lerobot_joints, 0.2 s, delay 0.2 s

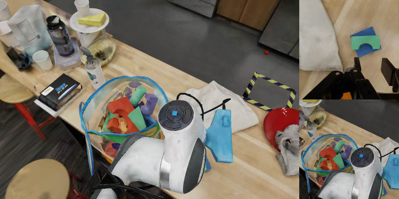R joints -5 -34 2 -150 -17 132 -98, 430 -64 226, 27 -25 -93, -94 -28 -19, 37. Camera 147 -10 882, 50 22 -83, 41 -91 0
{"j1.pos": -5.2, "j2.pos": -34.1, "j3.pos": 2.4, "j4.pos": -150.2, "j5.pos": -16.9, "j6.pos": 131.7, "j7.pos": -98.0, "grip.pos": 41}

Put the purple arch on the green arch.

{"j1.pos": 0.3, "j2.pos": -37.0, "j3.pos": -1.0, "j4.pos": -144.3, "j5.pos": -0.6, "j6.pos": 127.9, "j7.pos": -94.1, "grip.pos": 42}
